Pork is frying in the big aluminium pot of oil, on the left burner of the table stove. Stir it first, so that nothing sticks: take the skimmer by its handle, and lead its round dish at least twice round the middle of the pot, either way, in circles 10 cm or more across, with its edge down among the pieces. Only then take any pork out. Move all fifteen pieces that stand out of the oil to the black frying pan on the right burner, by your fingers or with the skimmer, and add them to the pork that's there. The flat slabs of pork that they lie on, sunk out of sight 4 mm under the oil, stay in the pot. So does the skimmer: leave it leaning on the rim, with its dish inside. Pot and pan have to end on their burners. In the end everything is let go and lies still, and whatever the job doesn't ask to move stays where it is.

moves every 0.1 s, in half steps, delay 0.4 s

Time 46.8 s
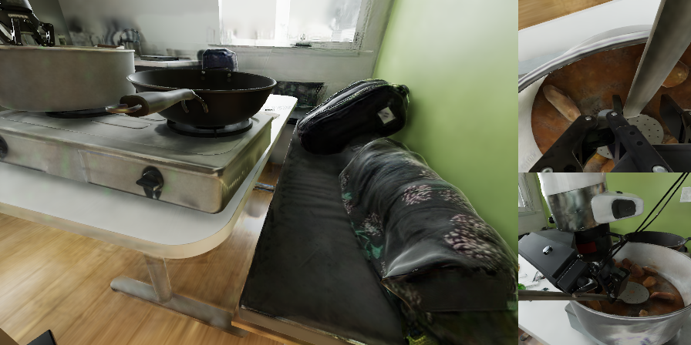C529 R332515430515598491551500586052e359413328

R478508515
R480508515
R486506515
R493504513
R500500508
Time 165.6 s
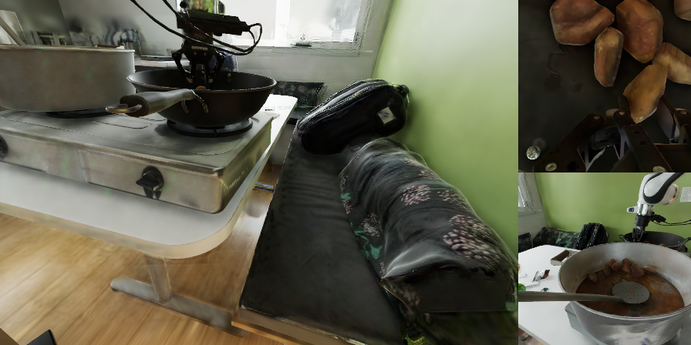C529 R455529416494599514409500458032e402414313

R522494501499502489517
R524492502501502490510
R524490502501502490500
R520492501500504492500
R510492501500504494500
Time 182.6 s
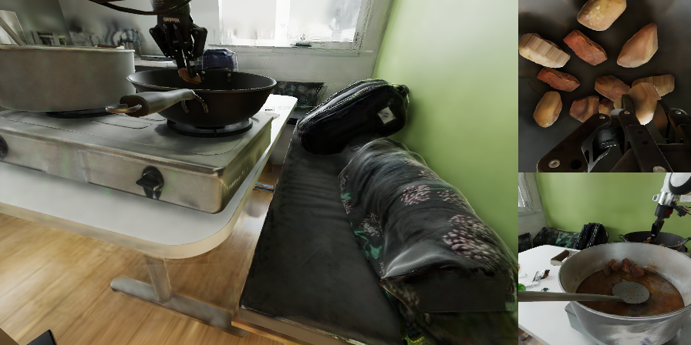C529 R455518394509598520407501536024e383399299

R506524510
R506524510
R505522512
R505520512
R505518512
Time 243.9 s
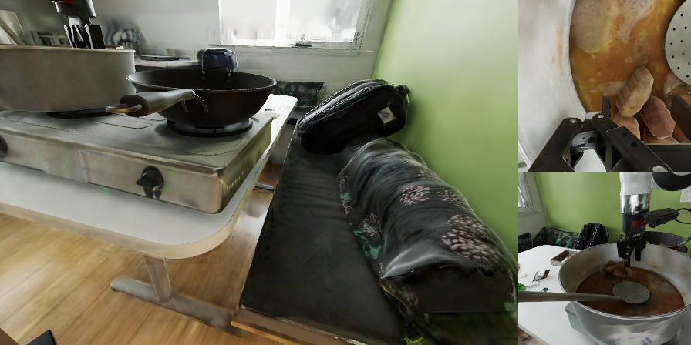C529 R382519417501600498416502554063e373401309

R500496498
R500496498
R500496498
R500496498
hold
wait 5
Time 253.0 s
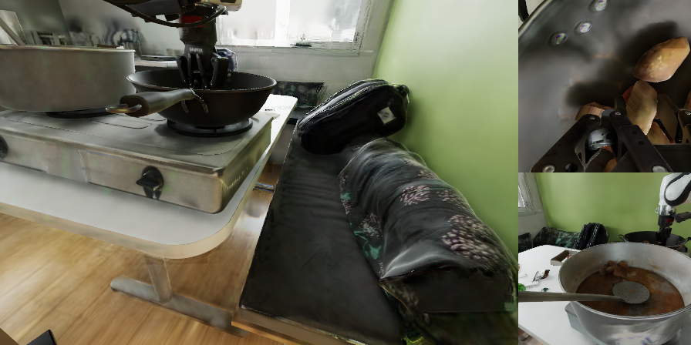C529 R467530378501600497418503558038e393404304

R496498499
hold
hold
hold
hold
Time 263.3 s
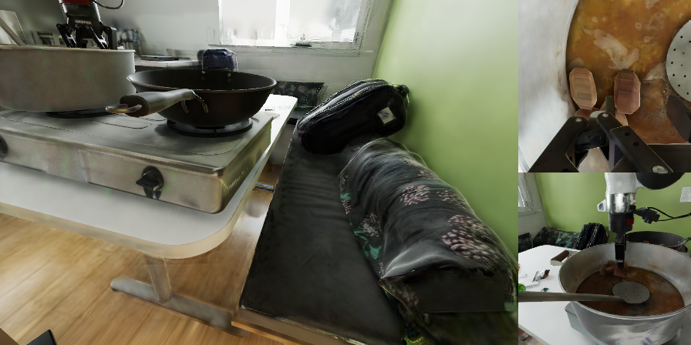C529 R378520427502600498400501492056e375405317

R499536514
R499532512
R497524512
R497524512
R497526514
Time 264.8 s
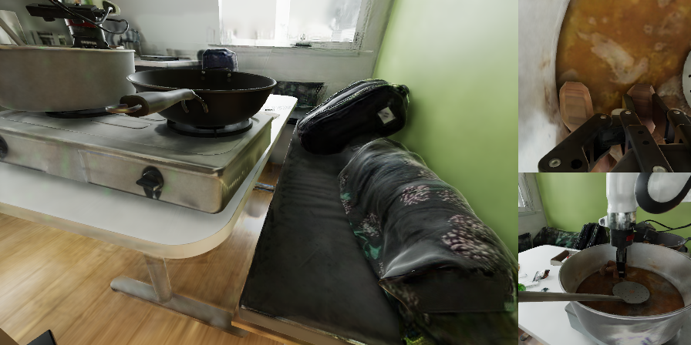C529 R378529426501600498400501491023e376408320

R499506512
R499504512
R499504510
R498506508
R498506508
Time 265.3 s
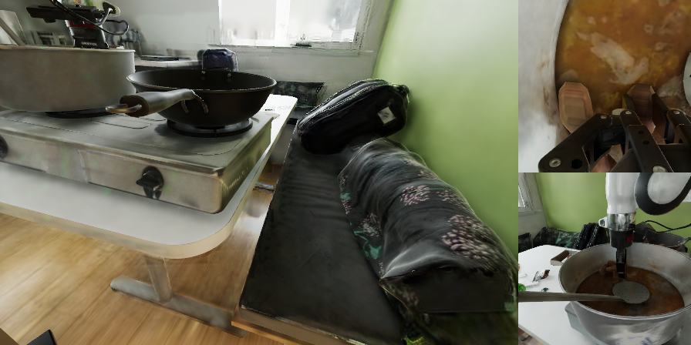C529 R378530427502600498400502492022e376408321

R499506506
R499504506
R499504506
R499504506
R499476506
R499448506
R512402501
R523364489
R547342479
R566336467497496503490
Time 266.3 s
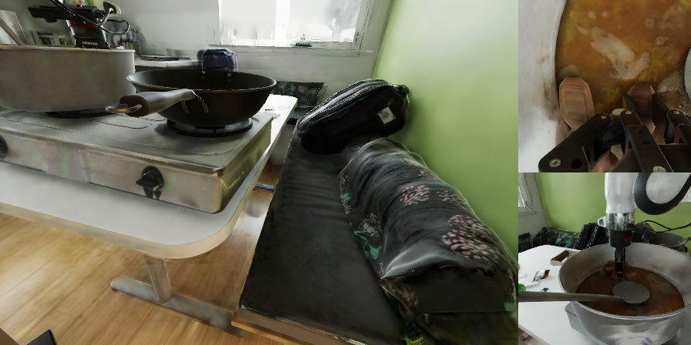C529 R379528429502600499400502492022e376407320

R581352458497494505490
R584374455496494507490
R580402454496494507490
R575420457496492507490
R570440458496492509490
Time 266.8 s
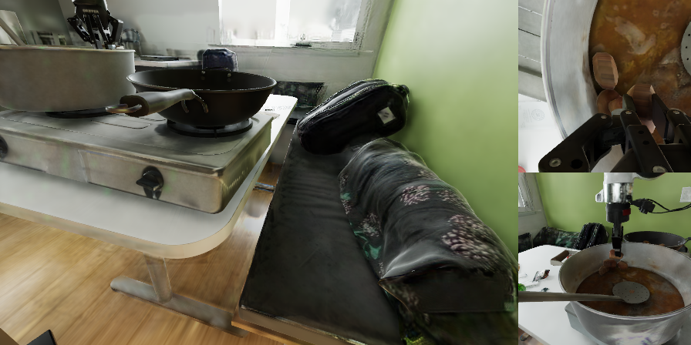C529 R388505430504600500400504493022e375404315

R568452459496492509490
R567468461496492509490
R567478461496492509490
R565492463496492509490
R565504465496494509490
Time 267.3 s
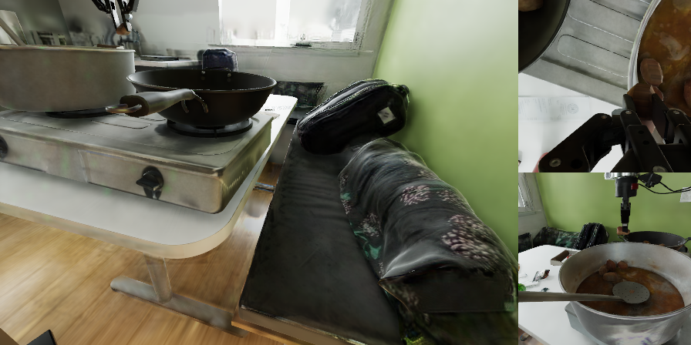C529 R407492426505600500400505492022e377402310

R564516469498494510490
R563524472498492510490
R563530479499492510490
R564532483501492511490
R566532486502494509490
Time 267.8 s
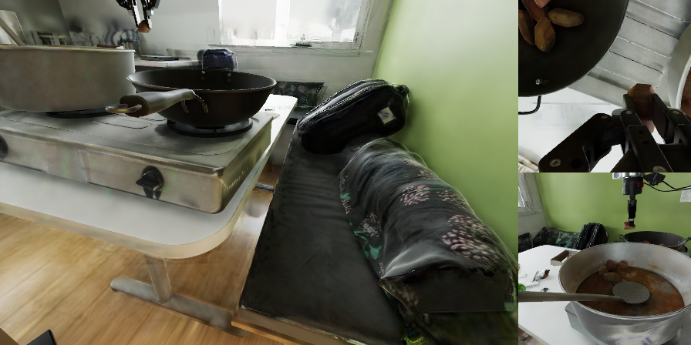C529 R423492421506600499401505491022e380402309

R567532488502494509490
R567530488504492507490
R569528488504492507490
R569528488504492507490
R571528487502494507490
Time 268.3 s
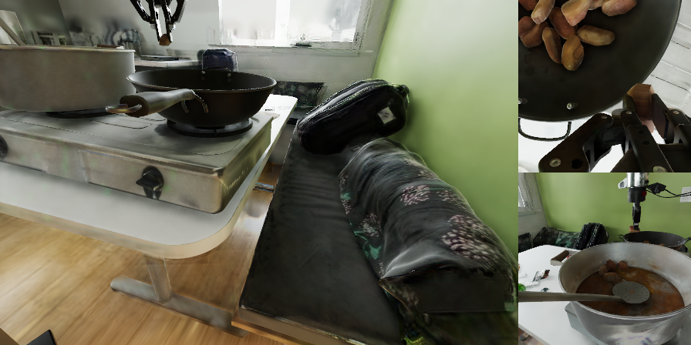C529 R437500416504600496401504489022e386405311

R571530489505494505490
R573530489505492505490
R573530489503492505490
R575530490503492505490
R575534490503492505490
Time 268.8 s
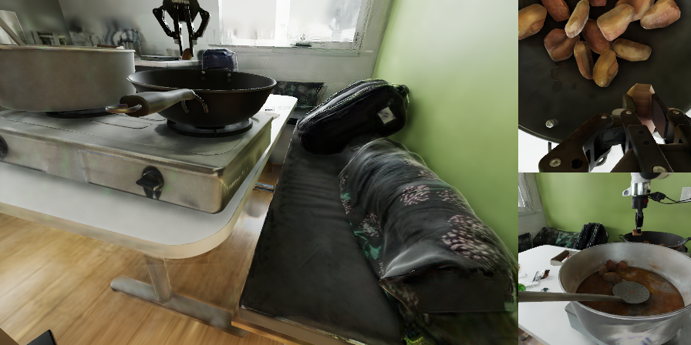C529 R452507413503600497401503488022e392409313

R572538491503492505490
R562544493503494505490
R546546497503494503490
R533542500503494503490
R518524501503494503490
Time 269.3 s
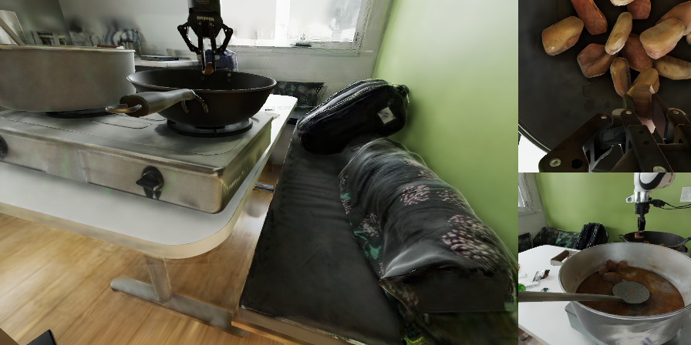C529 R468516410503600496401502486022e399414316

R512516501503494503490
R508510500504494501490
R507510498504494501490
R505512497502494500490
R503512495501494502490
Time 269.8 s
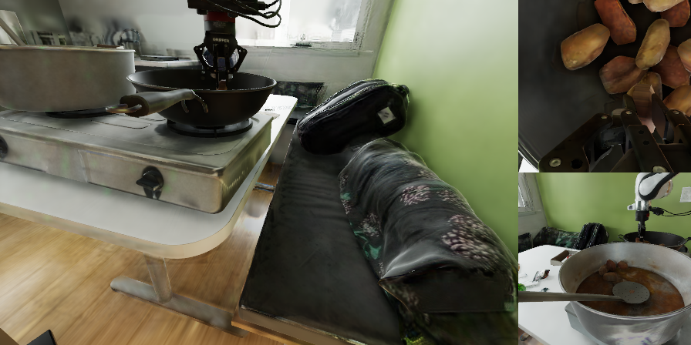C529 R473525409502600497401501486022e404419319

R504512493501494502490
R504510493
R506506493
R505500495502496500518
R503494495502496500518
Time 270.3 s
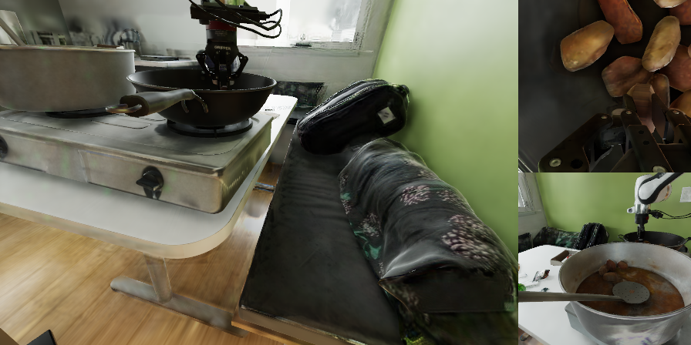C529 R473529410502600497401501485022e405420319

R501492494502496500518
R501492494501496502509
R501492494
R501492494
R499492496
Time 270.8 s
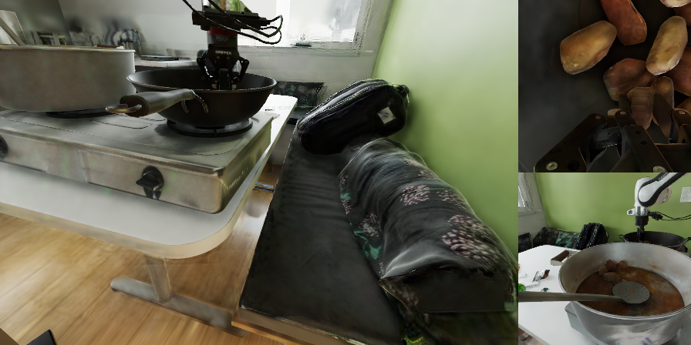C529 R474530410502600497401502485039e405421320

R497492497
R492492500
R489492501
R490494499
R492496498
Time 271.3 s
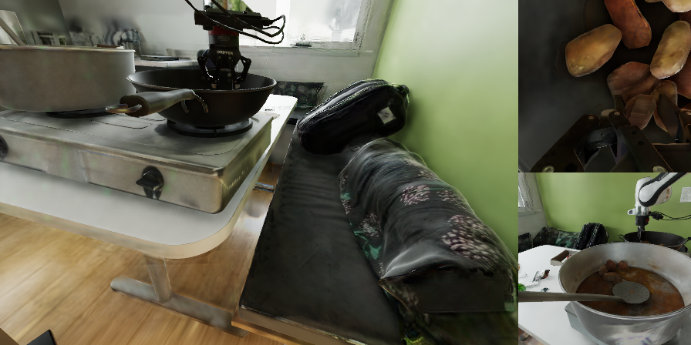C529 R475530409502600497401502483039e406421320

R493498496
R493500494
R493502494
R495502495
R495502495
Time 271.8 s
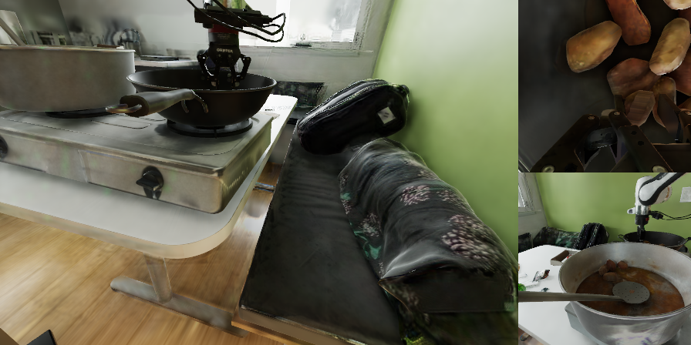C529 R474529410502600498401502483039e406421319

R497500495
hold
hold
hold
hold
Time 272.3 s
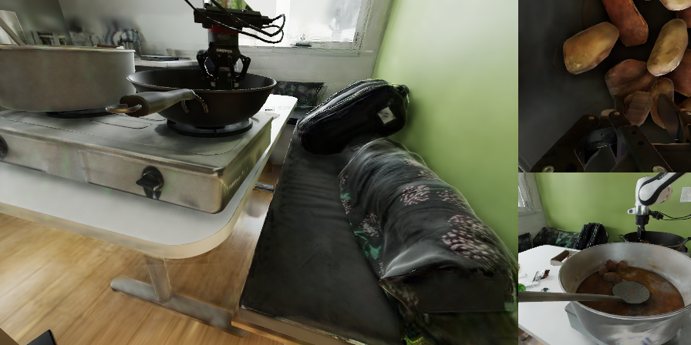C529 R474529409501600498401500483039e406421319

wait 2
R500470502
R500440502
R482398508
R466368514502502499500
R441374522
R426392525500506498500
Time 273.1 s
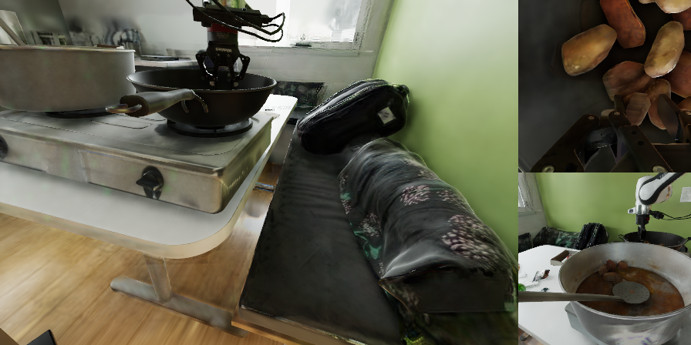C529 R473527409501600497401500483039e404419318

R416426524499510498505
R412456523499510498505
R436482515498510500500
R439486513498510500500
R436482515499510498500
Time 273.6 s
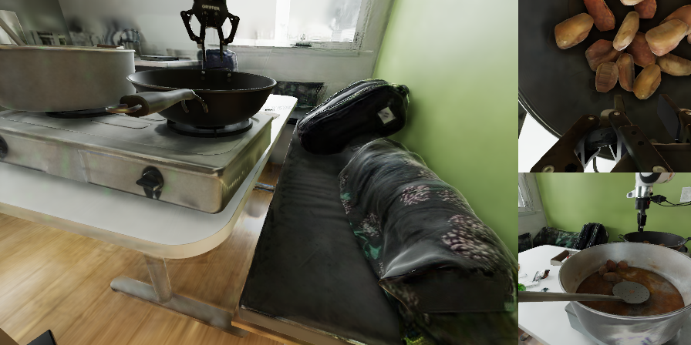C529 R463505412501600499401500483041e398412314

R454486511500510498500
R443478514500510498500
R434474516500510498500
R450480512500510498500
R441476514499510498500
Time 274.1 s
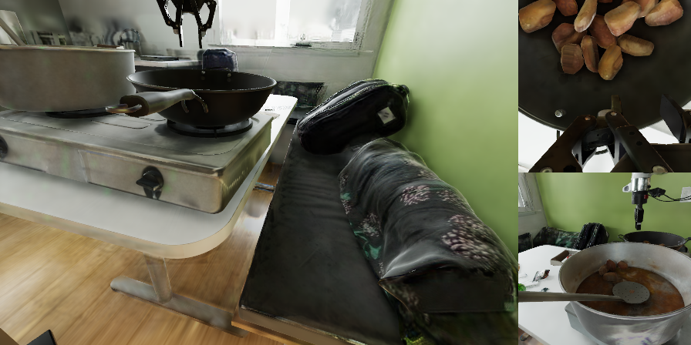C529 R450500415500600498401500485044e392408313

R434474516499510498500
R449480514500508498500
R442478516500508498506
R436474517500510498506
R451480514500510498500
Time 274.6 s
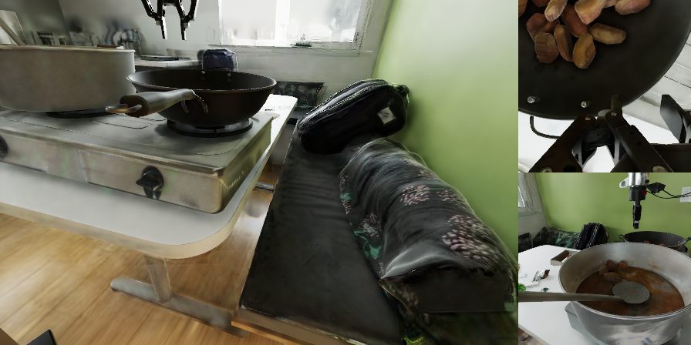C529 R438496418500600498401500488044e387405311

R442478516500510498500
R435476519500510498500
R424478522500510498500
R416480524500512498500
R411488525499512498500
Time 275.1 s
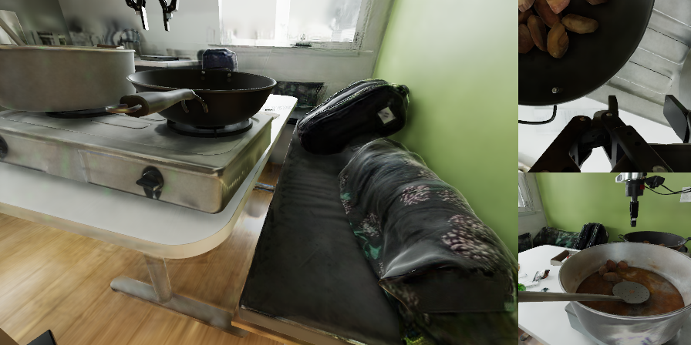C529 R427492421500600498401500490050e383403310

R414496524499512498500
R417510525500510498505
R422520524501510496505
R428530525501512496505
R431538528503512495500
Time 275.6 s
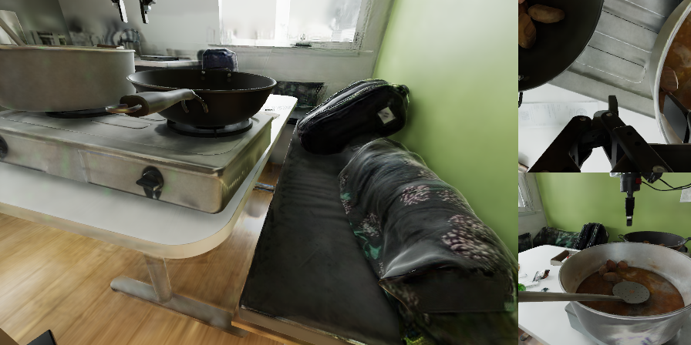C529 R410489424500600498400500493050e379402310

R436548533503510495500
R442558535505510495500
R445566538506510493500
R449572541506510493500
R450574541504510493500
